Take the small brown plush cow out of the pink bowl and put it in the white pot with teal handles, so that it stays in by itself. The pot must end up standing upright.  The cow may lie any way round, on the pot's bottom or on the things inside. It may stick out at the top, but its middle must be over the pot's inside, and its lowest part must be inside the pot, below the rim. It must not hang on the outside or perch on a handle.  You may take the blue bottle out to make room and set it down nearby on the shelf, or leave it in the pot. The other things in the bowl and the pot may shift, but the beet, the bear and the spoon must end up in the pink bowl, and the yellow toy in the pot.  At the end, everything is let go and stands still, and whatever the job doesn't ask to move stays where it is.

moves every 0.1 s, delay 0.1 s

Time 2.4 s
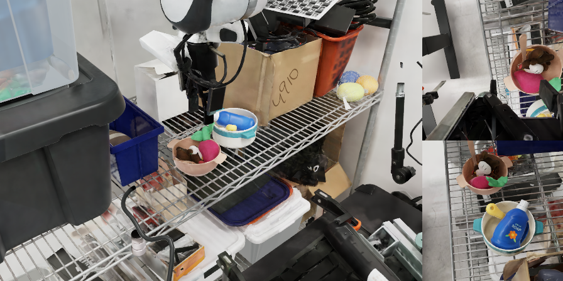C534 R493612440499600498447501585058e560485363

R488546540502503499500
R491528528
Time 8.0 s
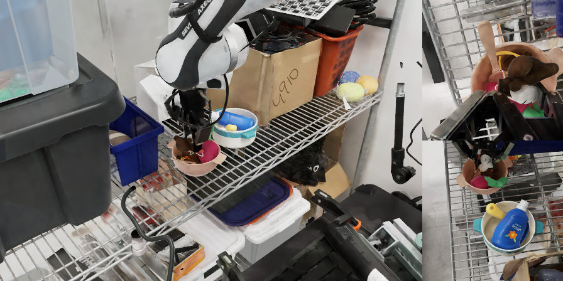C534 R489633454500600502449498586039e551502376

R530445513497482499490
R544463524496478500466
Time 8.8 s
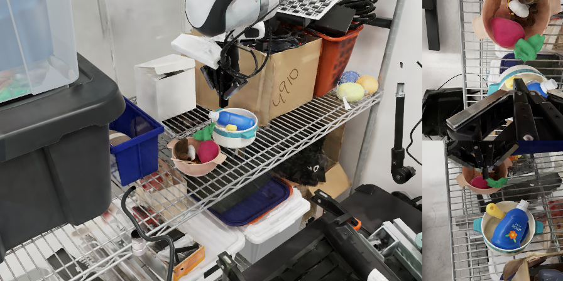C534 R505617466502600503431499572000e560495375

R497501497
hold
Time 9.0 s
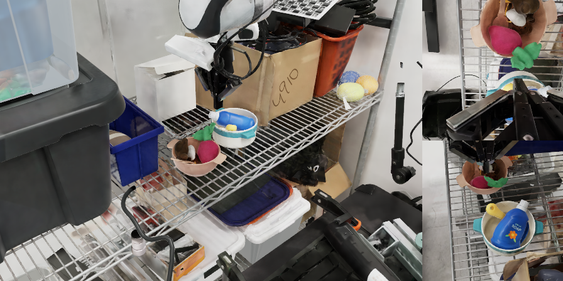C534 R504617465502600503431499572000e559495374

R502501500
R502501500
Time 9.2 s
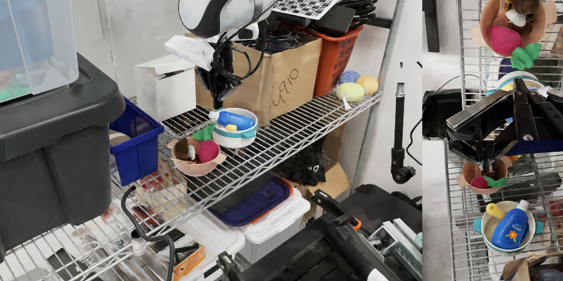C534 R504617465502600503431499572000e559495374

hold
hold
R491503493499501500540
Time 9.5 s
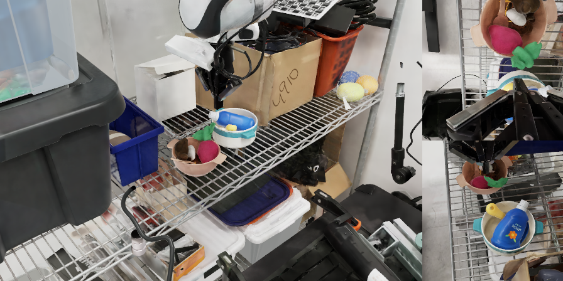C534 R504617465502600503431499572001e559495374

R482505488499502501540
R467508479499504501540
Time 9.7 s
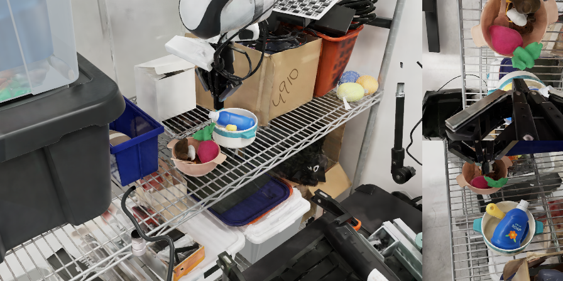C534 R503618464502600503432499573016e558495374

R455511472498506501540
R450513470498506502540
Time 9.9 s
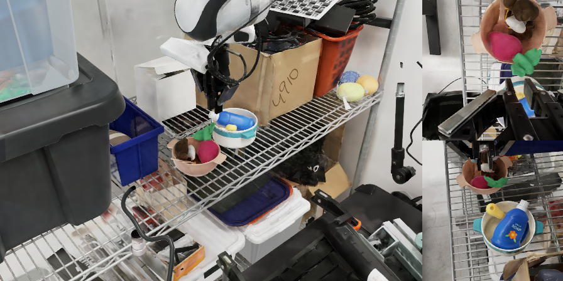C534 R499618461502600502433500574029e557495373

R450514471497506502539
R458514478497506502531
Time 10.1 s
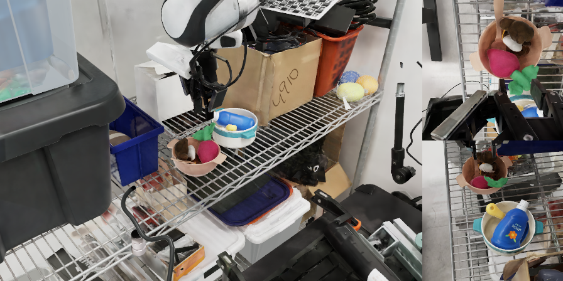C534 R492619456502600502435500576046e554495372

R465513484497505503522
R476509493498504503514
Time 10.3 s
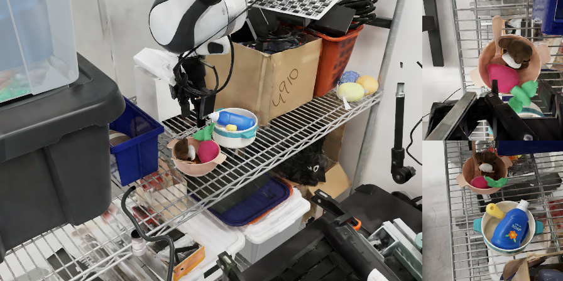C534 R487621452503600501436501577063e552496371

R483507499498503503505
R487505502498502503500
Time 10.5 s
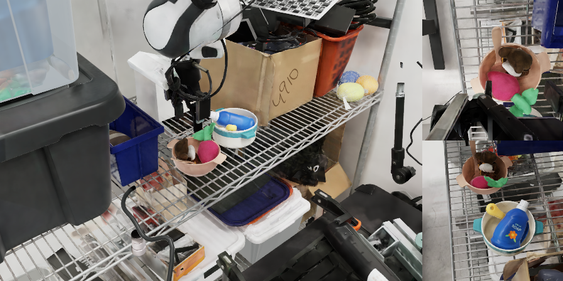C534 R486622451503600501437501578068e551496371

R488504503498502503500
R488504503498502503500
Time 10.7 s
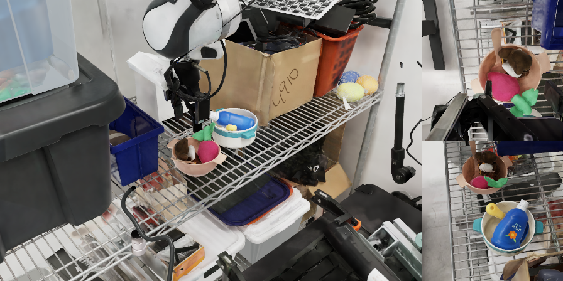C534 R486622451503600501437501578068e551496371

R488504503498502503500
R489504503498501502500
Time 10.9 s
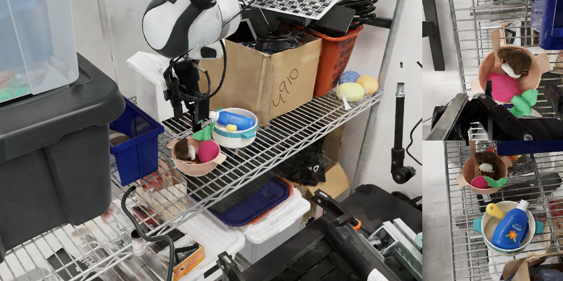C534 R485622451501600501438500579068e551497372

R492504502
R495502500
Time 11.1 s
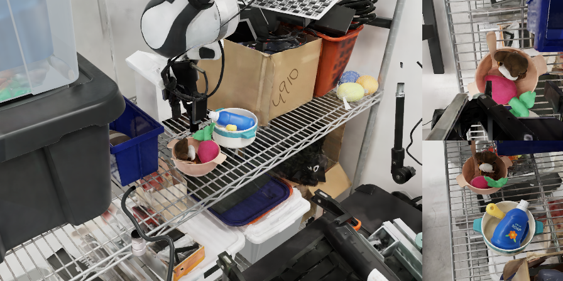C534 R484622452500600500439500579068e550498372

R498501499
R501499498
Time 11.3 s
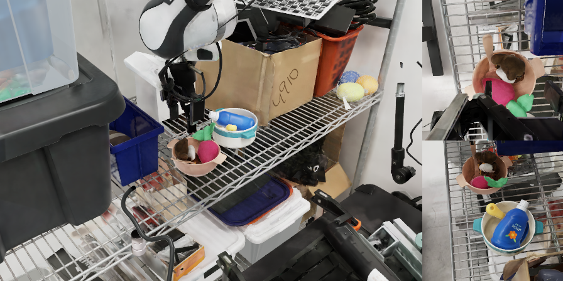C534 R483623452500600500439500579068e550499373

R502498498
R503497498
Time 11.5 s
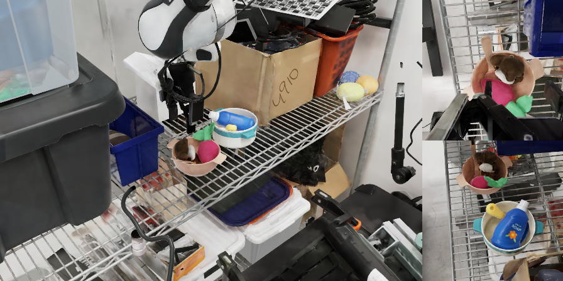C534 R483623452500600500439500579068e550499373

R503498498
R502498498
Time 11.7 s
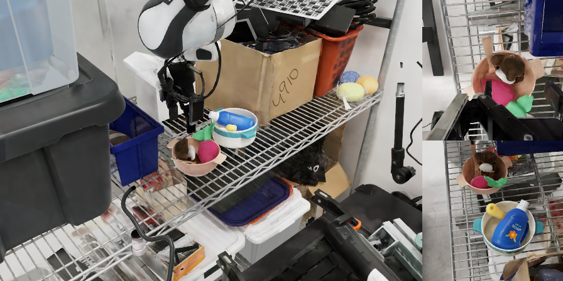C534 R483623452500600499439501579068e550499373

R502498498
R502498499
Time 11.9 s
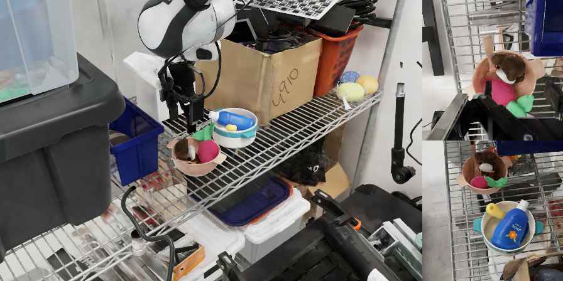C534 R483623452500600499438501579068e550499373

R501498499
R501498499
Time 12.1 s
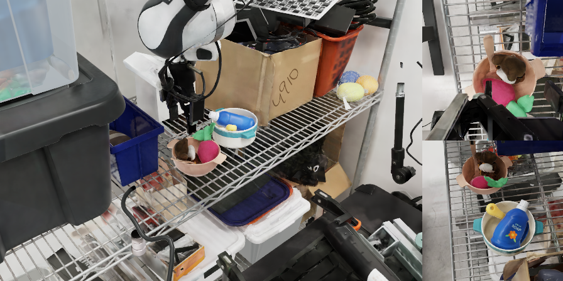C534 R483623452500600499438501579068e550499373

R505502499502491508500
R509506500504482515500
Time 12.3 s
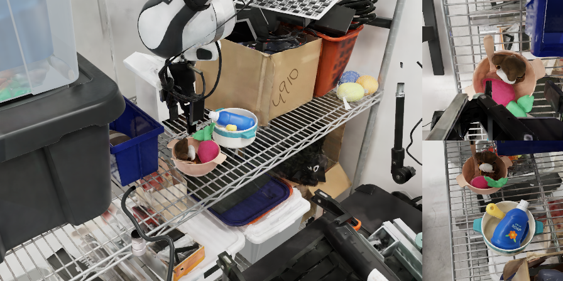C534 R482623452500600499437500577068e550499373

R513510500505475521500
R520513499506472523500
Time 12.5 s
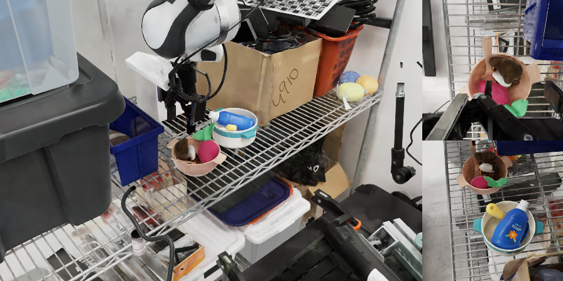C534 R483625453487599500426490566068e555498375

R520513497507471524500
R517513496507470525500
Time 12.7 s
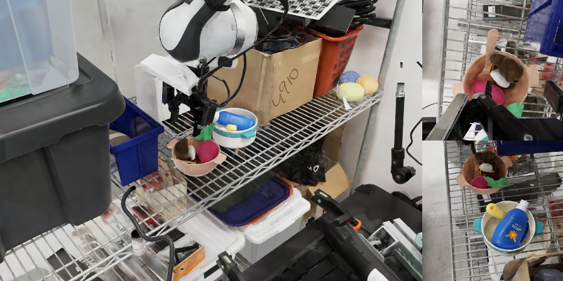C534 R485627453478597499420482557068e561498377

R509516495507473523500
R502522497507476522500
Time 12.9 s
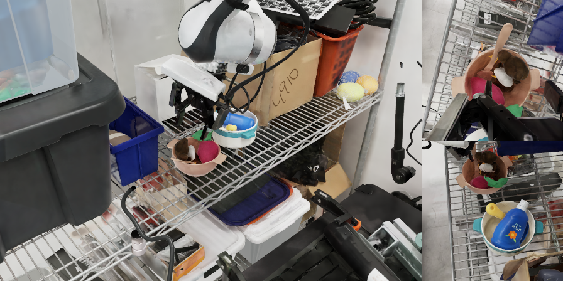C534 R488628452467594496415472544068e569498381

R492529499506484515500
R484534500504492510500
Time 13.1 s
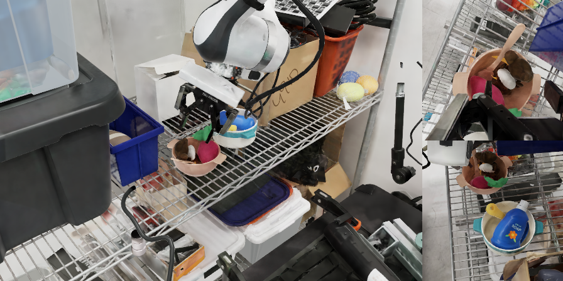C534 R489631452459591494413463534068e574501384

R479533500503497505500
R476529502503500504500
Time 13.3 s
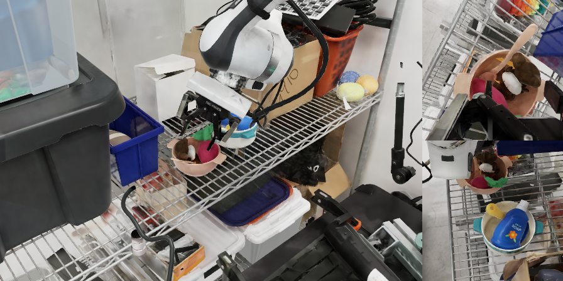C534 R488636450457590493413461531068e575505387

R479522506503501502500
R483519508503501502500
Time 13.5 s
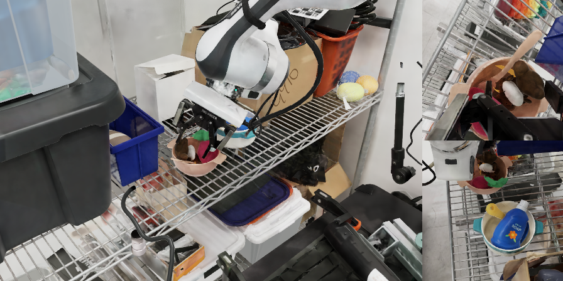C534 R484640449456589492414460531068e574508389

R489513510503501501500
R494510511503502500500
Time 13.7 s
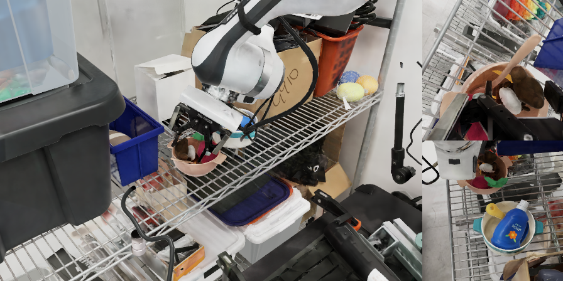C534 R483641449455589492414459530068e574509389

R497507511503502500500
R498506510504502500500
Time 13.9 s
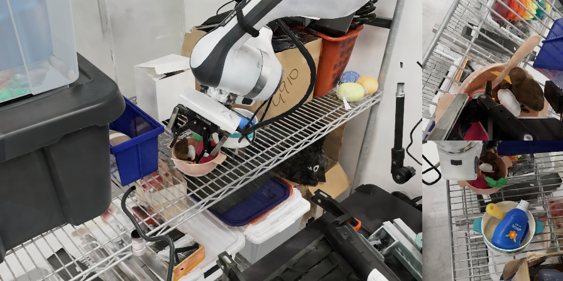C534 R483641449455589492414459531068e573510390

R499506509504502500500
R499506508503501499500
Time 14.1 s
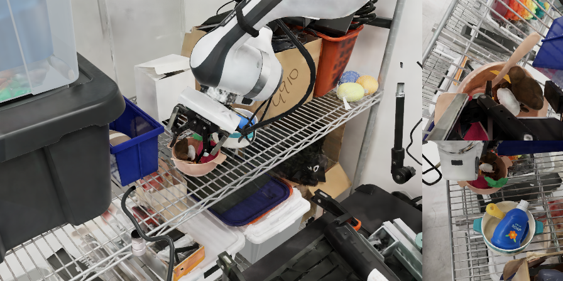C534 R482641450454589493414458531068e573510390

R499506506
R499504505
